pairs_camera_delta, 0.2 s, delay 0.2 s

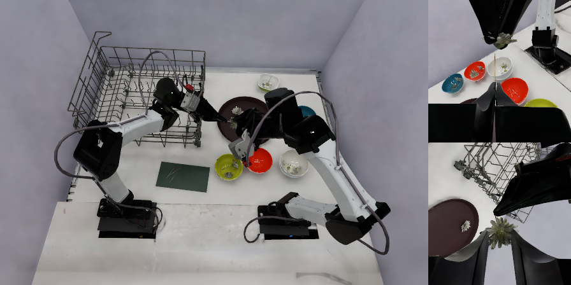R 69 -57 752, -75 4 66, -47 -73 -50, 29. L 30 -77 803, 90 36 -23, -40 91 -11, 0. Camera 976, 2 -47 -88

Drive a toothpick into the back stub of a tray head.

R: position x=+2 y=-4 z=-3 rotation rx=+1.7 ry=+1.1 rz=-0.8 grip=-7 | L: position x=+0 y=+0 z=+0 grip=-1
